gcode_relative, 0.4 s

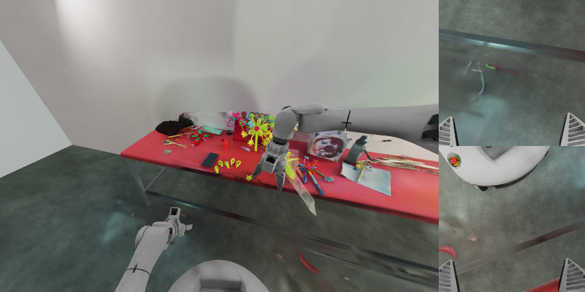R 491 -200 142, 0 0 -100, 56 83 0, 119. L 438 245 -195, 50 3 -87, 2 -100 -2, 119. Base. Camera 46 28 646, 83 1 -55, 3 -100 3

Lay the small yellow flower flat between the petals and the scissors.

M100 (base) 19.5 -6.7 1.3
